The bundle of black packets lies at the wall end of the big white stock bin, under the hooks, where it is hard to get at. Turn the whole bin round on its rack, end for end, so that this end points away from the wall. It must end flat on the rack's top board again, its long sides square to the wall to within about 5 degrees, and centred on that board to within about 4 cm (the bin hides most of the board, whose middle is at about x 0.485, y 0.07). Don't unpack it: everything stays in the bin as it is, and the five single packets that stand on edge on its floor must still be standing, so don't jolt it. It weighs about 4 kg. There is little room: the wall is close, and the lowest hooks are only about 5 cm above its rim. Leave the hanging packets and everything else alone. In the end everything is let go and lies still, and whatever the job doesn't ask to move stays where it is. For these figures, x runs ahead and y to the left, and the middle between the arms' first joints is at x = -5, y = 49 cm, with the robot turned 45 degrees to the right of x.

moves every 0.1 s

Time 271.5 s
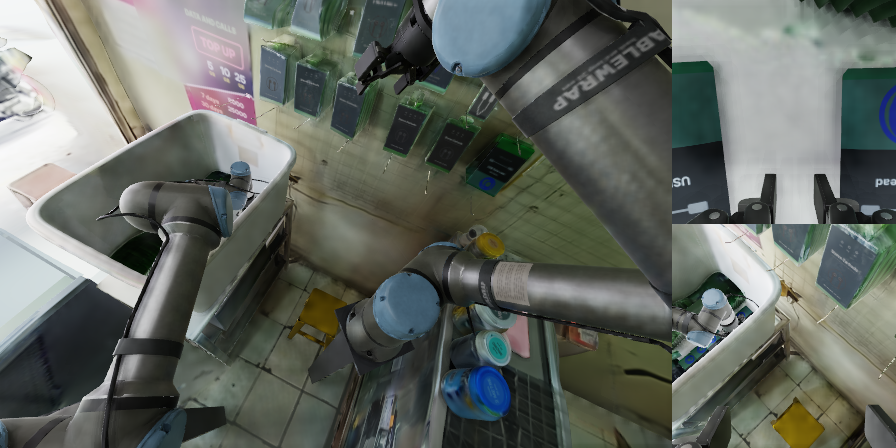C553 R532563381480588543592502540087 L440762436501600500540500592028

hold
hold
hold
L500502499
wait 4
L500501500
L500502500
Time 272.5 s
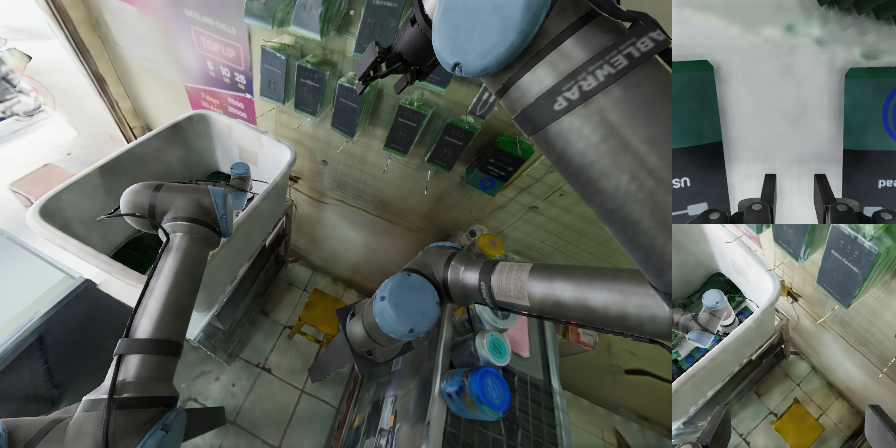C553 R532563381480588543592502540087 L440763435501600500540500592028

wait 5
L500501500
hold
hold
hold
hold
L500502500
L500502500
L500502500
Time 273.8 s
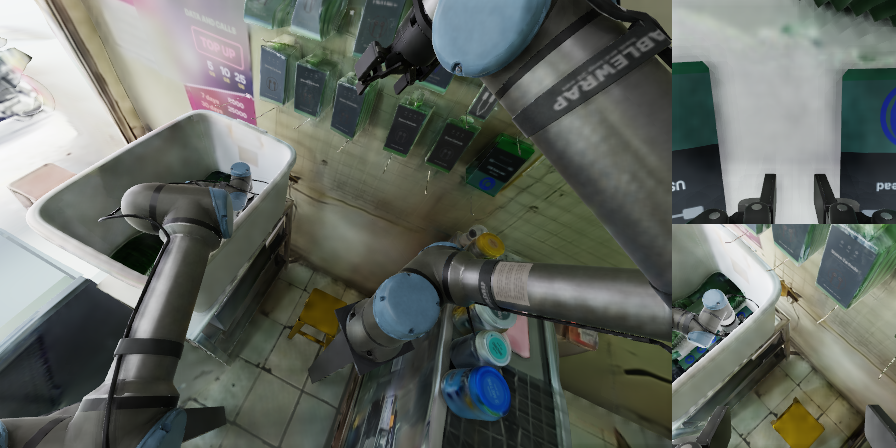C553 R532563381480588543592502540087 L440764436501600500540500592028

L500502498
L500502498
L500502498
L500502498
L500502498
L500502498
L500502498
L500502498
L500502498
L500502498
L500502498
L500502498
L501500500
L502497501
L502497501
L502497501
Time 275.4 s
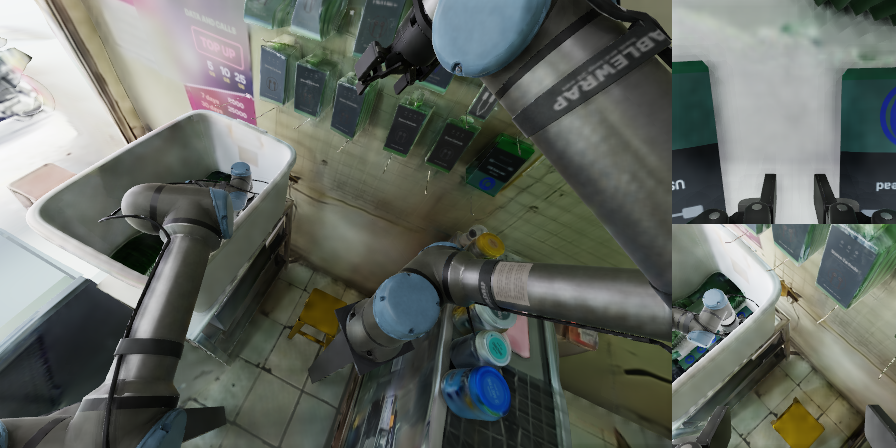C553 R532563381480588543592502540087 L441764436501600499540500592028

L501497502
L501497502
L501498501
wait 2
L500498501
L500498501
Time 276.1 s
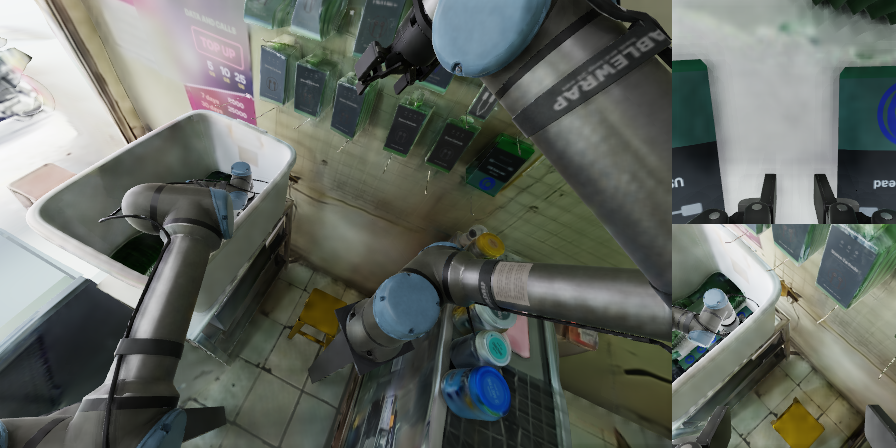C553 R532563381480588543592502540087 L441763436501600499540500592028

hold
hold
L500500501
L501500502
L501500503
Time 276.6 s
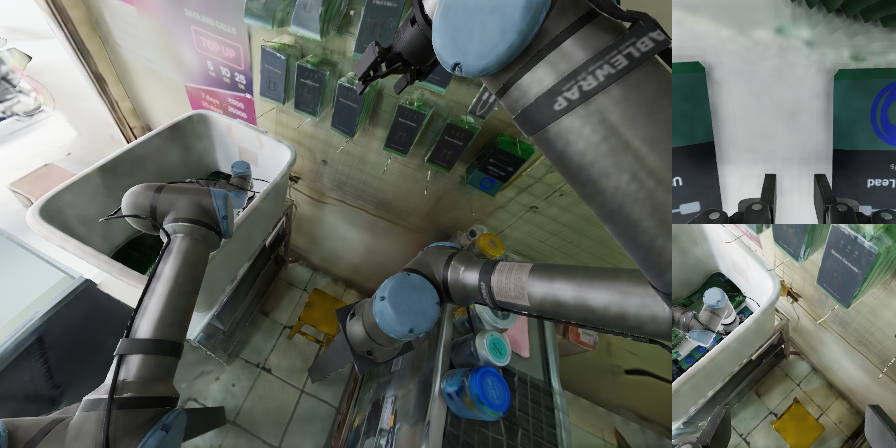C553 R532563381480588543592502540087 L441762437501600500540500592028

L501502502
L501504501
L501503500
L501503498
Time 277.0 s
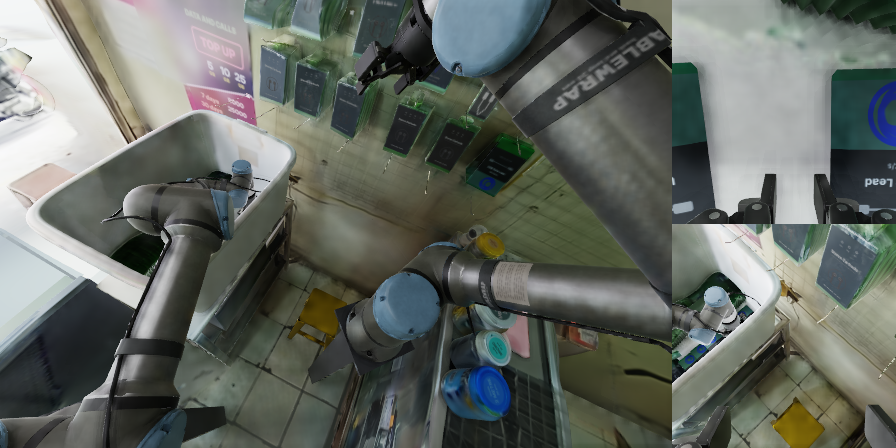C553 R532563381480588543592502540087 L441762438501600500540500592028

L500503498
L500503498
hold
L500502499
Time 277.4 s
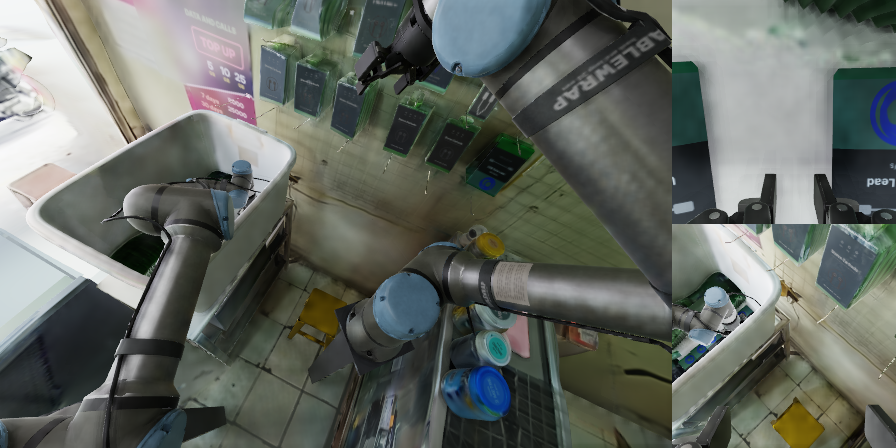C553 R532563381480588543592502540087 L441762438501600500540500592028

L500502499
hold
hold
L500500501
L501500502
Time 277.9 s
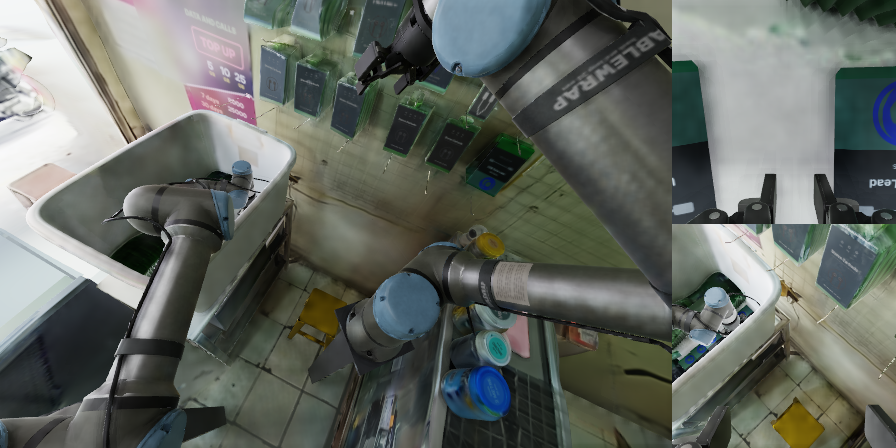C553 R532563381480588543592502540087 L441763438501600500540500592028

L501500502
L501500502
hold
hold
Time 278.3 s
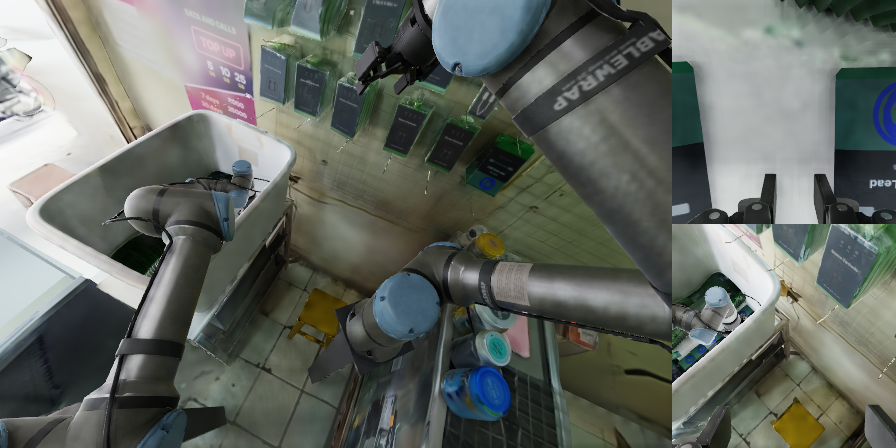C553 R532563381480588543592502540087 L441763438501600500540500592028

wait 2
L501500501
L501500502
L502500503
L501500502
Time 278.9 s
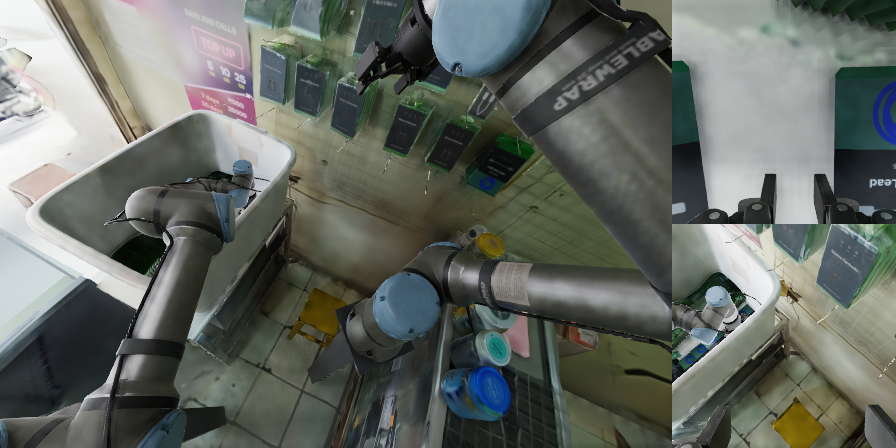C553 R532563381480588543592502540087 L442763439501600500540500592028

hold
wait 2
L500500501
L500500502
L501500502
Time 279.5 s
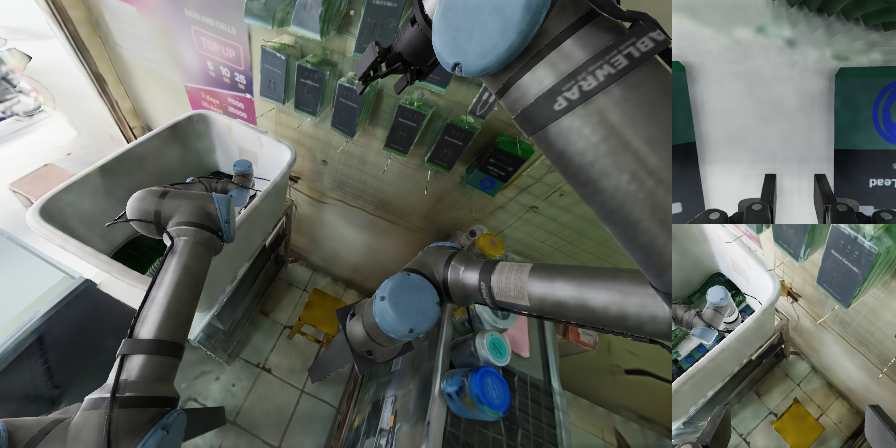C553 R532563381480588543592502540087 L442763439501600500540500592028

hold
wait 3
L501500501
L501500502
L501500503
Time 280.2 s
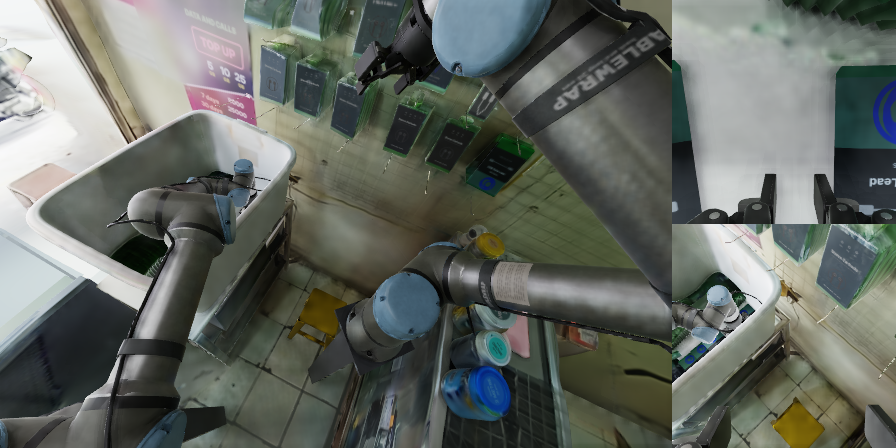C553 R532563381480588543592502540087 L443763440501600500540500592028

hold
hold
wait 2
L500500501
L501500502
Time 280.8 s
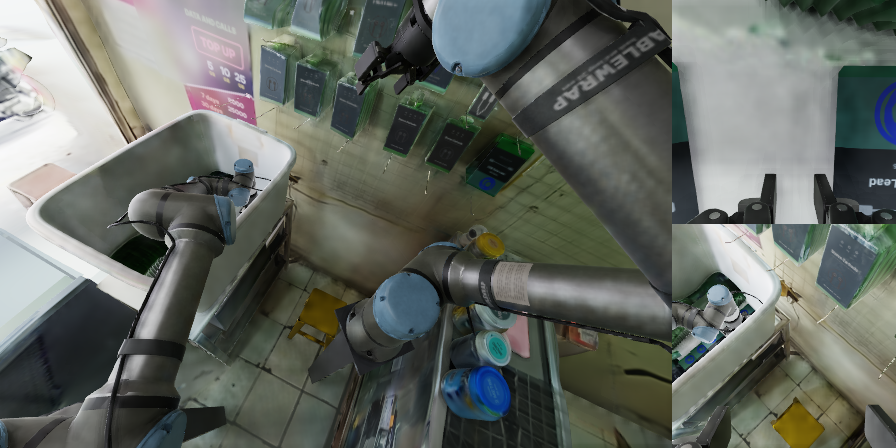C553 R532563381480588543592502540087 L443763441501600500540500592028

L501500503
hold
hold
hold
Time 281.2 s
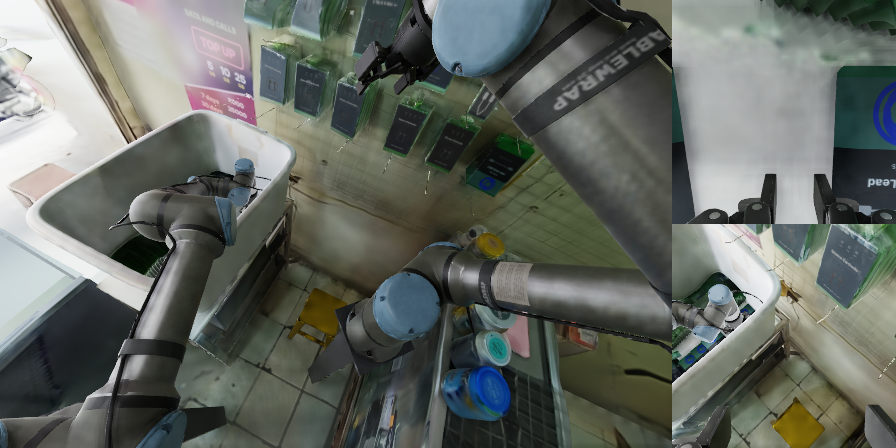C553 R532563381480588543592502540087 L443763441501600500540500592028

hold
L501500501
L501500502
L501500503
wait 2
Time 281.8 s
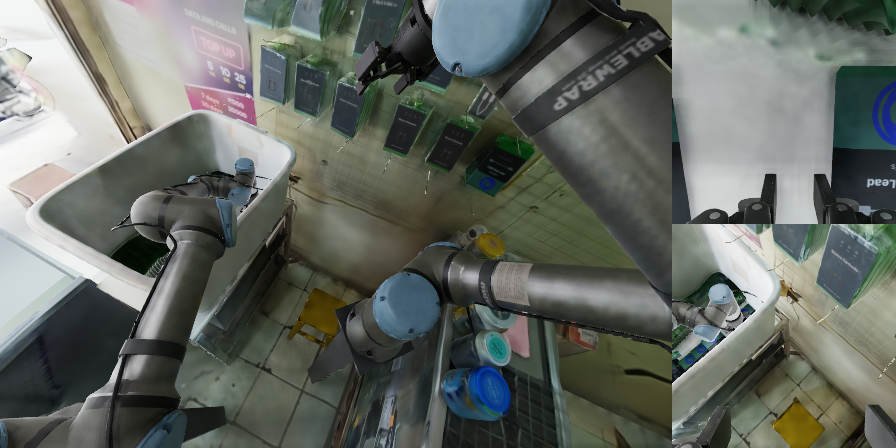C553 R532563381480588543592502540087 L443763442501600500540500592028

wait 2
L501500501
L501500502
L501500502
hold
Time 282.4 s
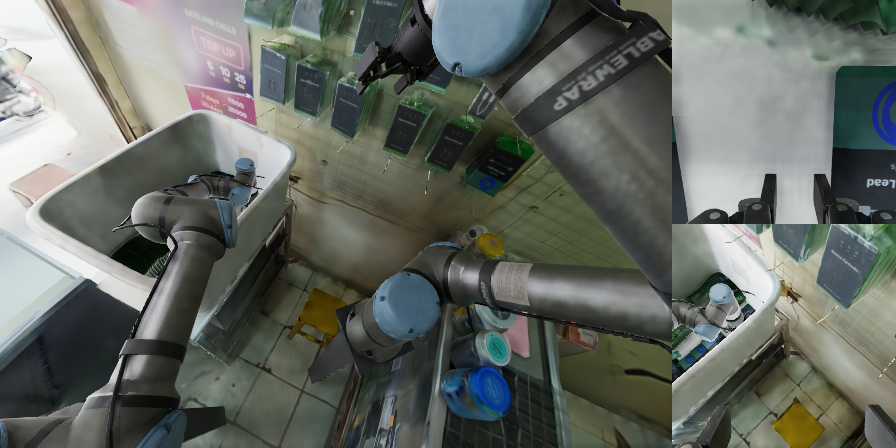C553 R532563381480588543592502540087 L443763442501600500540500592028

hold
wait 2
L501500502
L501500503
L501500503
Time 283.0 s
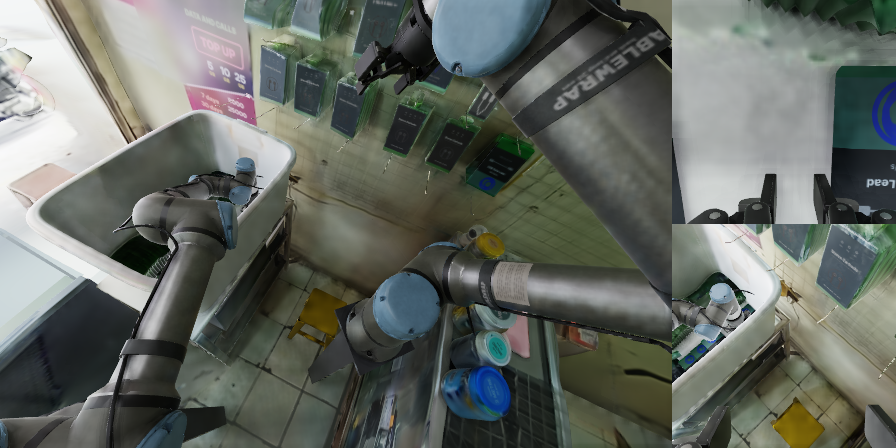C553 R532563381480588543592502540087 L444763443501600499540500592028

hold
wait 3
L501500501
L501500502
L501499502
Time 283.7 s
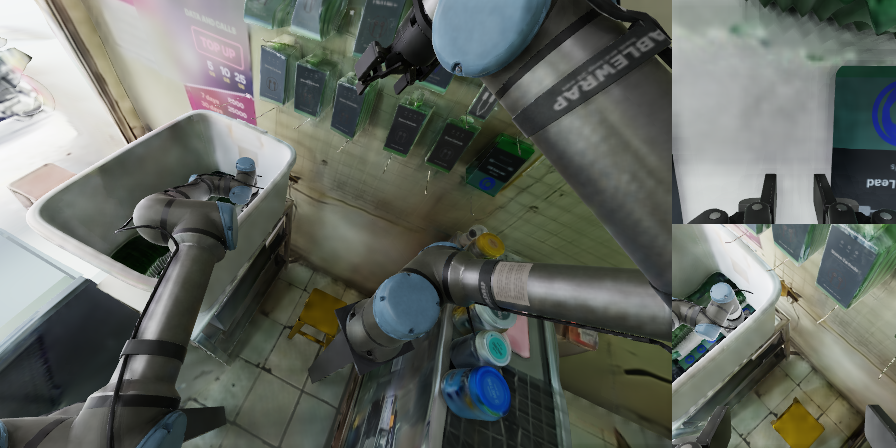C553 R532563381480588543592502540087 L444763443501600499540500592028

L501500502
hold
hold
hold
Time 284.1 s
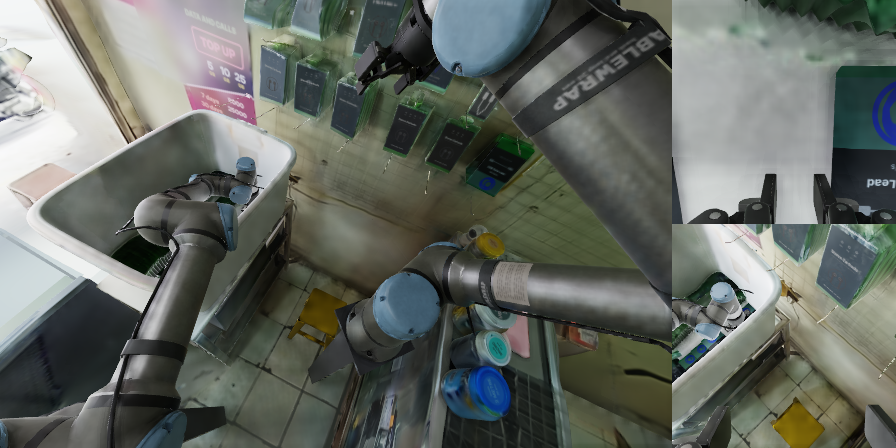C553 R532563381480588543592502540087 L444763444501600500540500592028

hold
L500499498500501501500
L498499495500502501500
L498499495
L499497499
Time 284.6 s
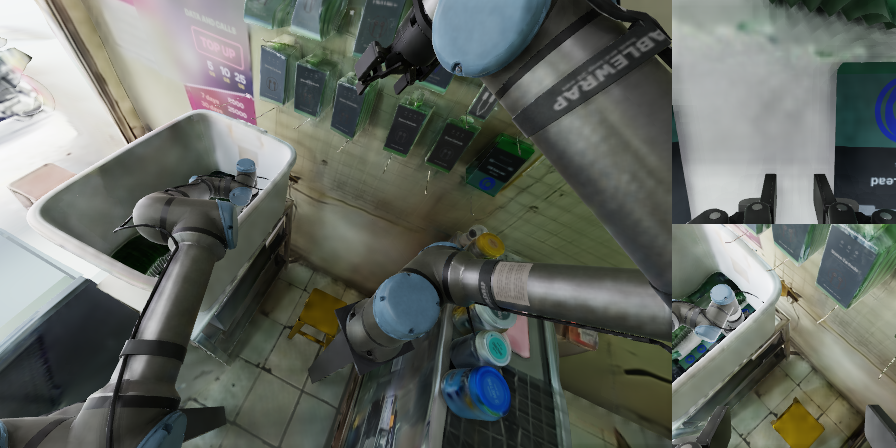C553 R532563381480588543592502540087 L444764442500600499541501591028

L499496501502500499500
L499495501
L499493502503500499500
L499492503503500499500
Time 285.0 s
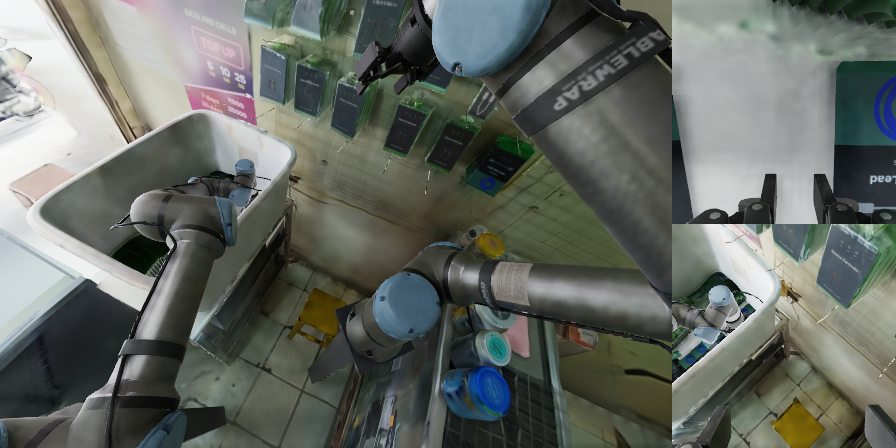C553 R532563381480588543592502540087 L444763441501600501541498591028

L499491503504500498500
L498491503504500498500
L498491503504500498500
L498491503504500499500
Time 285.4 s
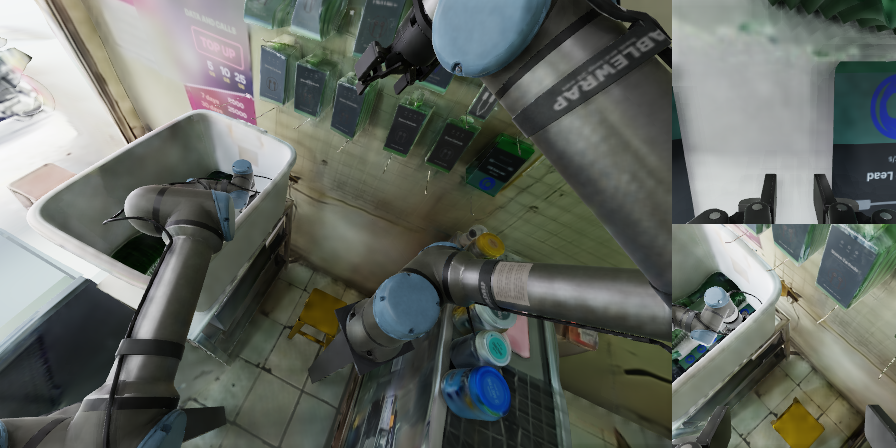C553 R532563381480588543592502540087 L444761442503600506541493591028

L499491503504500498500
L499491503504500498500
L499491504504500498500
L499491504504500499500
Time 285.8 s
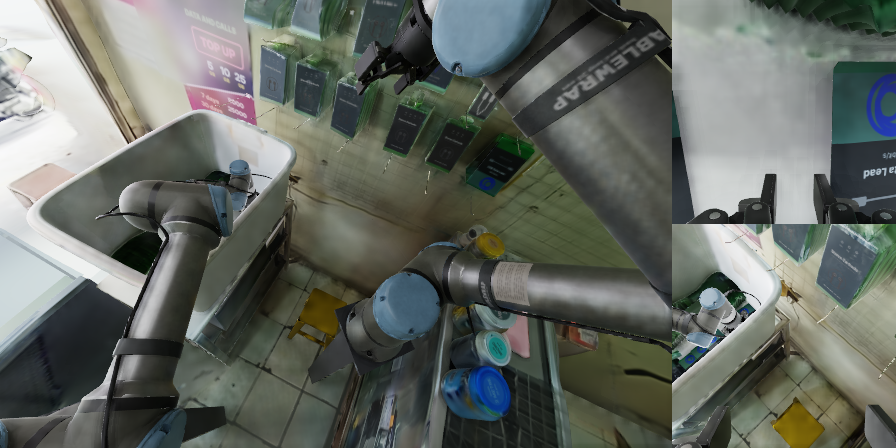C553 R532563381480588543592502540087 L444759442506599510541488590028

L499491504505500499500
L499491504505500498500
L499491504504500498500
L499491504504500498500
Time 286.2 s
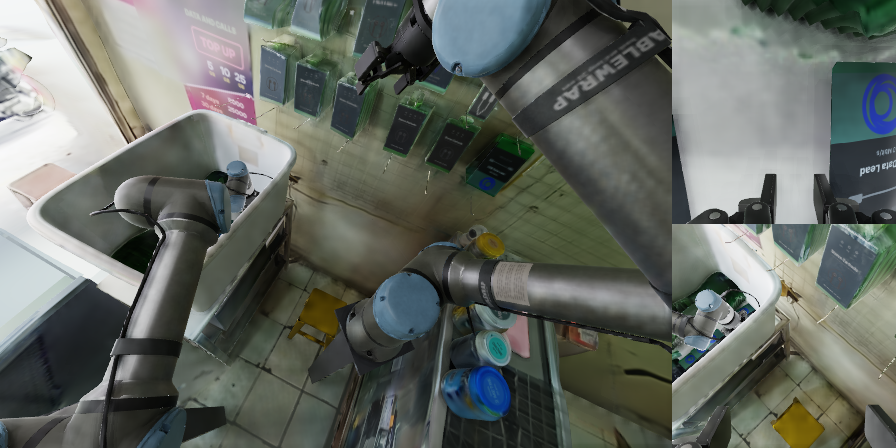C553 R532563381480588543592502540087 L444757443508598515541483590028

L499492503504500499500
L499493503503500499500
L498494503
L498495503
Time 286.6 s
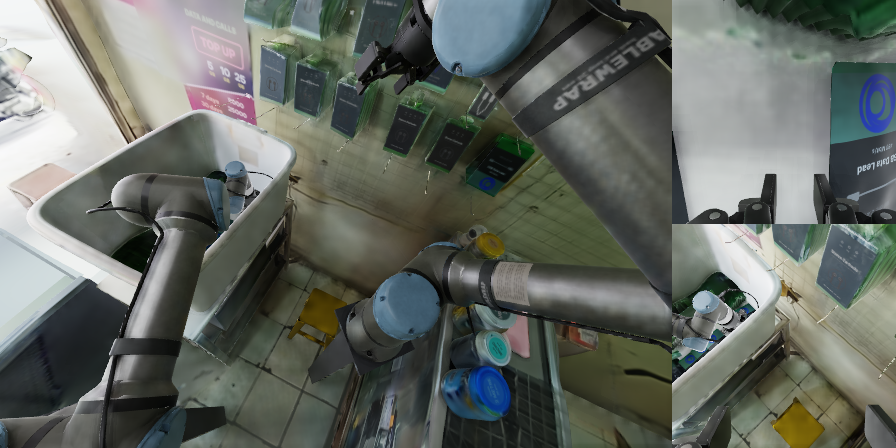C553 R532563381480588543592502540087 L444756443509598518541480589028

L498496502
L498497502
L499498501
hold
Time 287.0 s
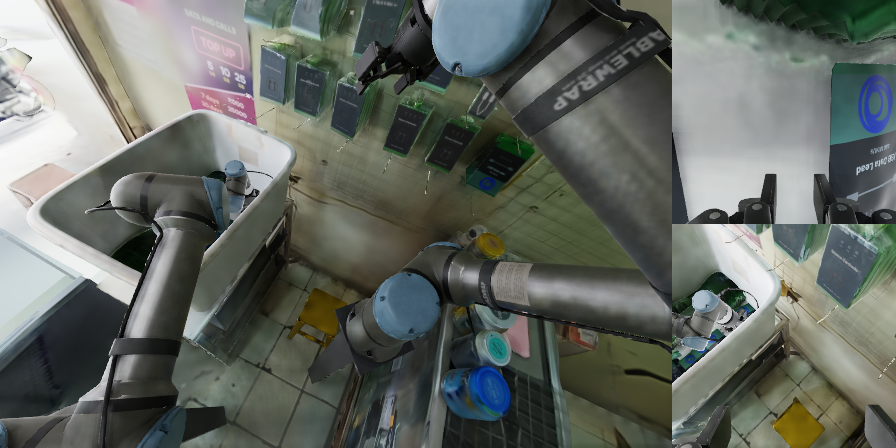C553 R532563381480588543592502540087 L444755444509598518540480589028

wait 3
L500499501501500500500
L500497501502500499500
L501495502504500498500
L501494502504500498500
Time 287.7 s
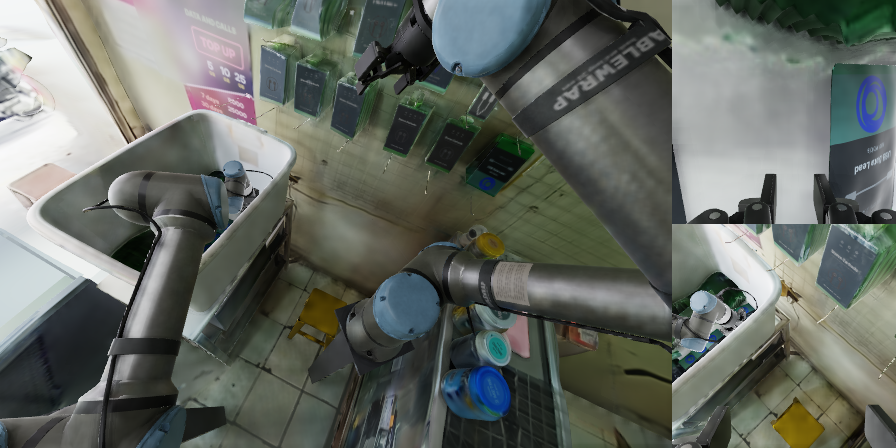C553 R532563381480588543592502540087 L444754444510597521540476588028

L501494503504500498500
L501495503504500498500
L502495503505500498500
L502495503505500498500
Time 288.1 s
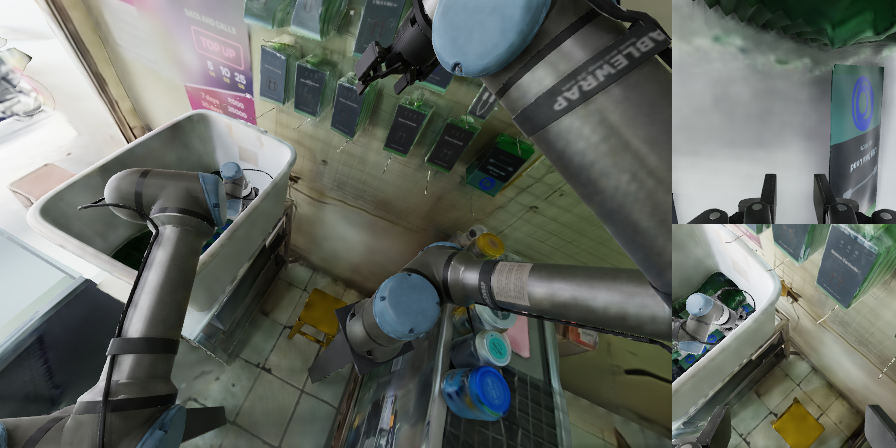C553 R532563381480588543592502540087 L445752445512595527539470587028

L502494504504500498500
L502495504504500498500
L502495505504500498500
L502496504504500498500
